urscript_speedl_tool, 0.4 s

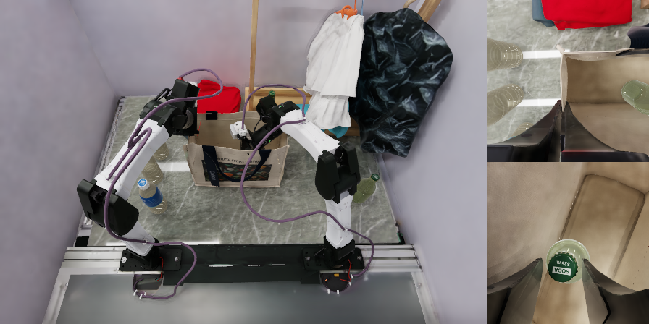R 10 809 490, -75 58 -31, -36 4 93, 48. L -171 710 539, -3 78 63, 100 4 -1, 3. Camera 961, 1 86 51, 100 -1 0

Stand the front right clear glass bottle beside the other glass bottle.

speedl(in_tool([-0.001, 0.000, 0.004, 0.01, 0.00, 0.01]), a=5) # right
rq_move(135) # right
speedl(in_tool([-0.005, -0.004, -0.002, 0.01, -0.03, 0.00]), a=5) # left
rq_move(255) # left
